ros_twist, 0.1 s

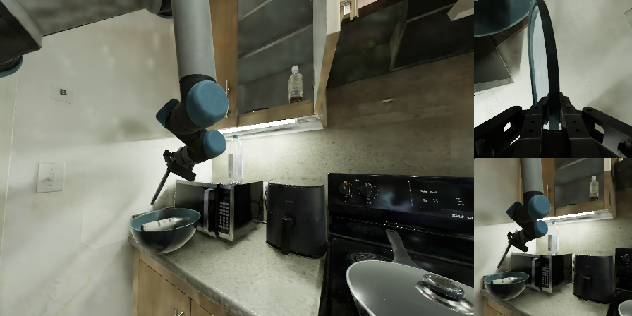R 507 166 373, 27 94 -22, -81 35 47, 8. Camera 72 -346 370, 90 44 6, 44 -90 1

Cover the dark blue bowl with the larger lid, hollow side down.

twist: {linear: {x: 0.046, y: -0.043, z: -0.135}, angular: {x: 0.60, y: 1.28, z: 0.07}}
gripper: {position: 0.000}
